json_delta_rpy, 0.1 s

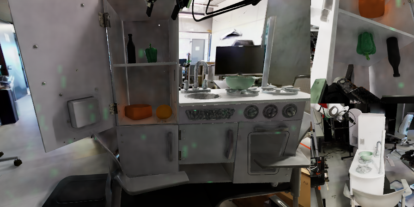R 704 215 290, 69 14 -71, -19 98 0, 88. Camera 216 402 145, 92 -30 -24, -31 -95 -4

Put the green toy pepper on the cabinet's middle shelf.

{"done": true}
